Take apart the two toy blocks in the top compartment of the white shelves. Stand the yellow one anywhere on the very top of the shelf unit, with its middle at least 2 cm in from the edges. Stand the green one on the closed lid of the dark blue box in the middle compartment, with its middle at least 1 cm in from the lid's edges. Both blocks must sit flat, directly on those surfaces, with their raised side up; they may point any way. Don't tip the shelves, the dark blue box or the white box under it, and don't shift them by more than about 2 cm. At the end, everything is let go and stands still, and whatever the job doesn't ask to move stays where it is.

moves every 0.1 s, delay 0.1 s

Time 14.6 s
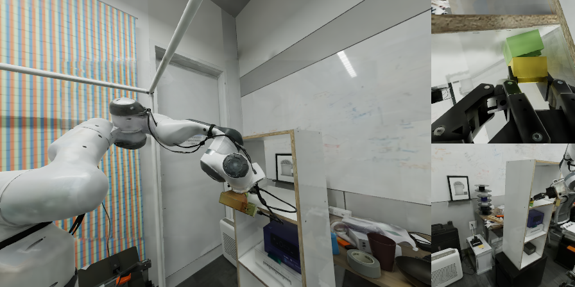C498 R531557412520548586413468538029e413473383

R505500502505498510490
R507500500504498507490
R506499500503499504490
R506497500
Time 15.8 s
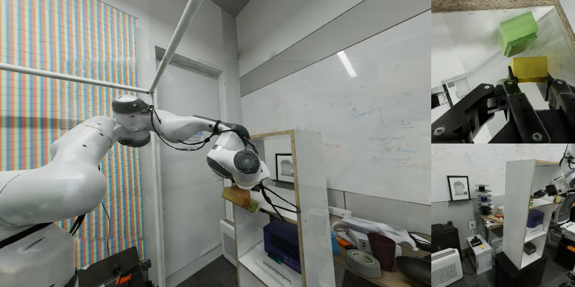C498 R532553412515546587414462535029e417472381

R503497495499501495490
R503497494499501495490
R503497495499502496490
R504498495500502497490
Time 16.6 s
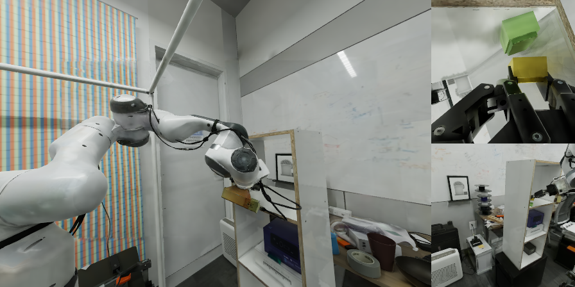C498 R532553411517547587413466535029e416471381

R503499500
hold
hold
hold
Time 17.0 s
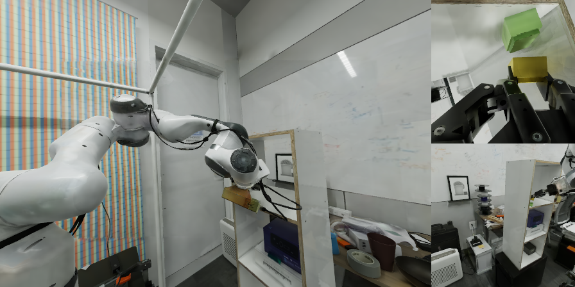C498 R533552411518546587413466536029e415471381

hold
R493495486
R485490473
R472481452
R458473438
R454460435500498500490
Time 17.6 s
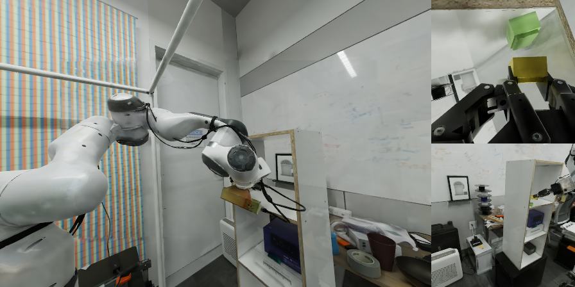C498 R530549400520547586413468538029e413469379

R454450438500498499490
R467435456499497496490
R479425473498497493490
R490417487495497491490
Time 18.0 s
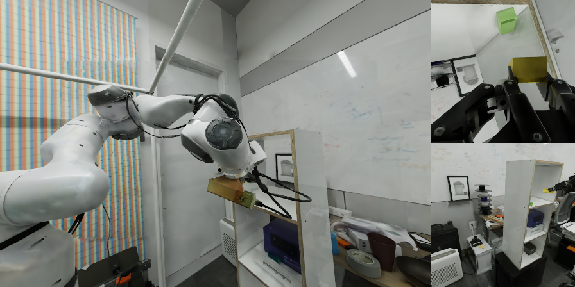C498 R522531382524546586412473539029e405463375

R496415494493497490490
R499413498491497490490
R501413499490498490490
R503413501489498491490e487505504
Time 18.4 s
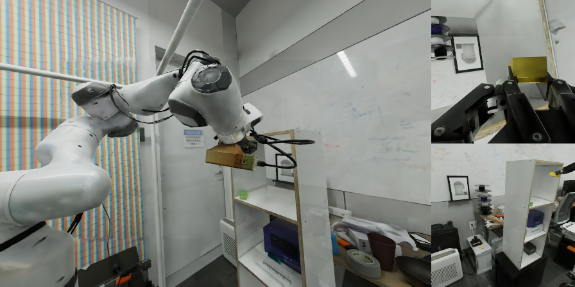C498 R525501378531544584409489539029e398461373

R504414502489499491490e492502501
R511436527491498494490
R518457550492498496490
R525487571494499499490
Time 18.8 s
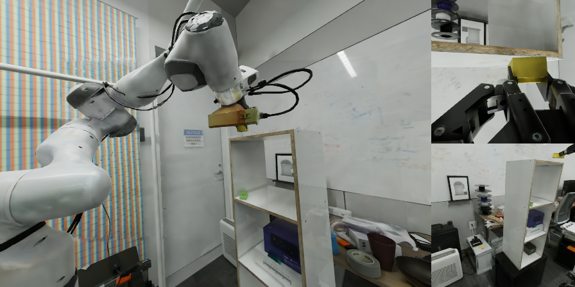C498 R528482381534546582408499539029e397462374

R531504584495500501490
R526517574497500502490
R521522559497501502490
R514521533497501501490
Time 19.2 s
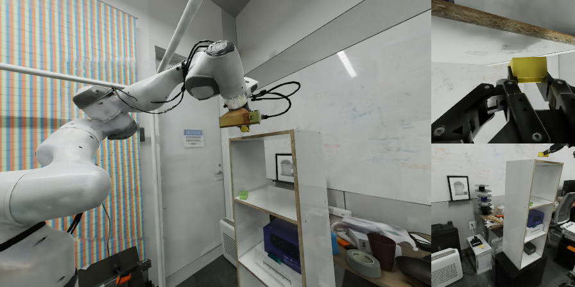C498 R536485403533548582407500537029e398464376

R510518515498502501490
R506510505
R504505502
R503505502
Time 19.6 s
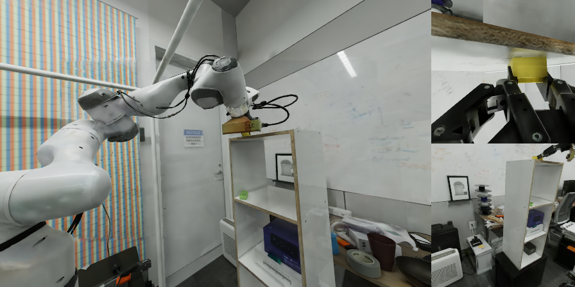C498 R538488406533548581407500538029e399465378

R502505503
R501505504
R501505504
R501505504
R501505503
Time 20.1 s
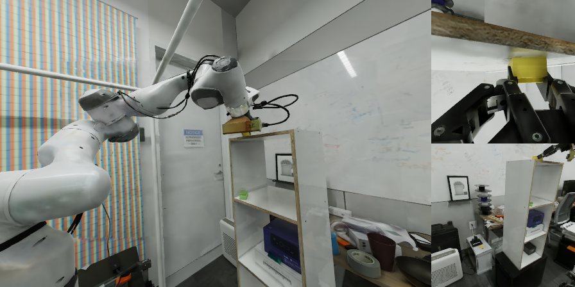C498 R538488406534548581408500538029e399466378

R501505502
R500505501
R500505501
R499505500
